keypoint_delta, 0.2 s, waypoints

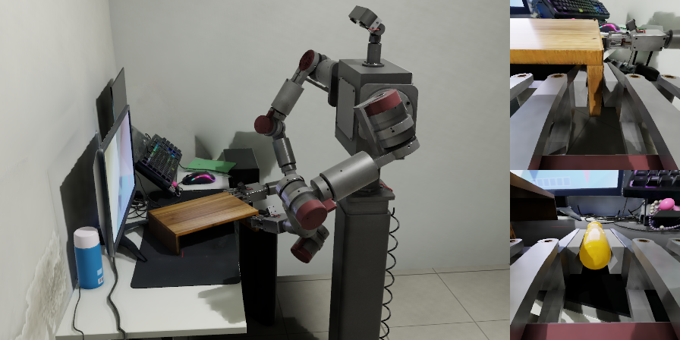R -155 840 1960, -92 6 -38, -38 0 92, 19. L -7 815 1755, -55 26 80, 82 0 57, 13. Camera 856, 0 34 94, 100 0 0

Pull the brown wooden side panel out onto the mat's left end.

R500500500507500483494500516 L499500499491501494512501509
